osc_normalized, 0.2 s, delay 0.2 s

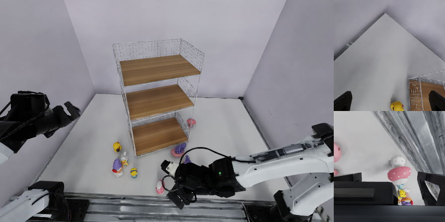R 78 -26 82, 29 46 -84, -84 55 1, 90. L 256 411 252, 82 9 -57, 40 -81 44, 97. Camera -162 16 672, 75 0 -66, 3 -100 2

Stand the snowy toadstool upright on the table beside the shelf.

[-0.016, 0.027, -0.009, -0.009, -0.008, 0.020, -0.81, 0.000, 0.000, 0.000, 0.000, 0.000, 0.000, -0.99]
